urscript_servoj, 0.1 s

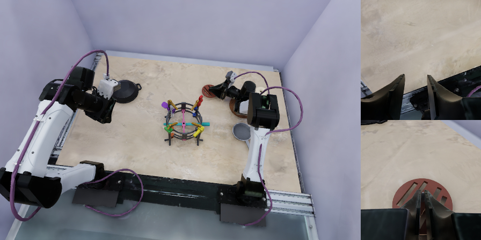R joints -1 145 80 65 -69 0, 532 -158 45, 39 92 -1, 92 -39 -2, 6. L joints -4 65 68 -70 9 20, 216 279 203, 38 -18 -91, -42 -91 0, 35. Camera -118 -37 864, 47 3 -88, 10 -99 2
servoj([-0.0181, 2.5230, 1.3902, 1.1264, -1.1971, 0.0013]) # right
rq_move(238) # right
servoj([-0.0770, 1.1299, 1.1940, -1.2231, 0.1536, 0.3440]) # left
rq_move(154) # left

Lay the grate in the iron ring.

servoj([-0.0134, 2.4058, 1.3617, 0.9665, -1.2003, 0.0553]) # right
rq_move(255) # right
servoj([-0.2001, 1.1483, 1.2593, -1.2502, 0.1720, 0.4467]) # left
rq_move(143) # left
